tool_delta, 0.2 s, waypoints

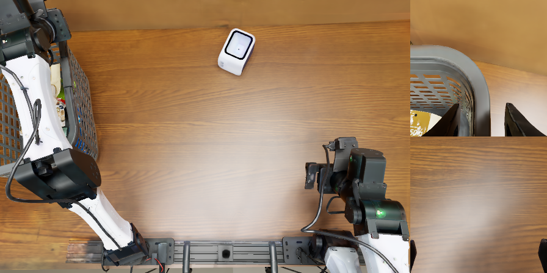R 292 761 176, -1 83 56, 100 0 2, 99. L -398 591 509, -20 61 76, 97 1 25, 34. Camera 904, -3 95 33, 100 3 0

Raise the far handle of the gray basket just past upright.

R500500500500500500499 L499501507499499499499
